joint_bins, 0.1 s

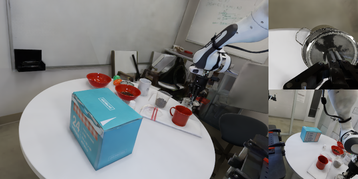R joints -36 59 -6 -84 7 143 -124, 531 -448 85, 0 1 -100, -99 17 1, 2. Camera 247 500 464, 57 -72 -41, -69 -68 23

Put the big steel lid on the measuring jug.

128 124 128 126 128 126 128 0
